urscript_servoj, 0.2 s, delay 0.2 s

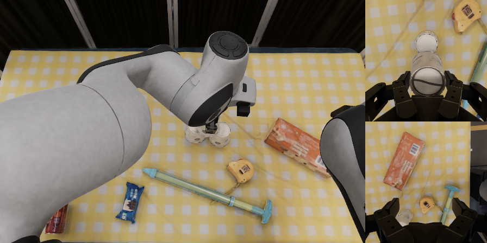R joints -4 -38 -8 -152 -5 114 38, 333 -329 295, -1 0 -100, -100 3 1, 85. L joints -20 9 -15 -126 3 134 9, 445 -67 168, -1 0 -100, -100 2 1, 56. Camera 150 -12 872, 37 3 -93, 8 -100 0
servoj([-0.0742, -0.6641, -0.1363, -2.6577, -0.0906, 1.9908, 0.6618]) # right
rq_move(0) # right
servoj([-0.3561, 0.1522, -0.2638, -2.2018, 0.0531, 2.3400, 0.1512]) # left
rq_move(88) # left

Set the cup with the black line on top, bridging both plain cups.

servoj([-0.3624, 0.1862, -0.2636, -2.1923, 0.0676, 2.3677, 0.1356]) # left
